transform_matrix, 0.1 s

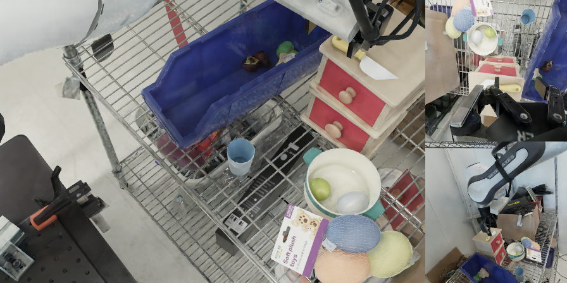R 744 15 288, 8 -7 -99, -20 98 -9, 67. Camera 328 -250 885, 27 36 -89, 79 -61 0
matrix: -0.977 -0.199 0.078 0.744 -0.204 0.976 -0.073 0.015 -0.062 -0.087 -0.994 0.288; gripper: 0.067

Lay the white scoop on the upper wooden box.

matrix: -0.977 -0.200 0.077 0.745 -0.205 0.976 -0.075 0.015 -0.060 -0.089 -0.994 0.289; gripper: 0.068
